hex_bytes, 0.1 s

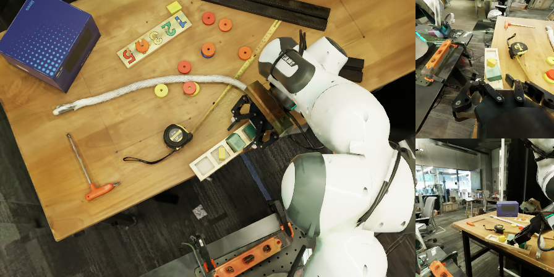R 73 1243 290, -61 65 -46, -60 0 80, 59. Camera 1277, 0 97 23, 100 0 0

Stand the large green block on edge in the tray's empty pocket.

8358017A6800800800000
